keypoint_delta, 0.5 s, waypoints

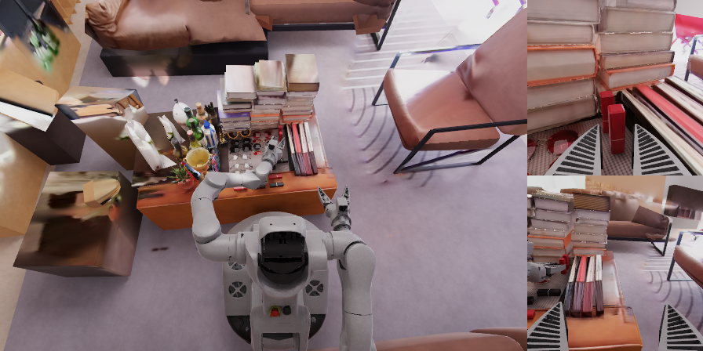R 309 1180 541, 2 36 93, 100 -4 0, 119. L 74 1329 932, 30 34 89, 95 0 -32, 39. Camera 1383, -1 89 46, 100 1 0

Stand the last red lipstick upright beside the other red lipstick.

R500500500496500500504500500 L480451454504498498496498502
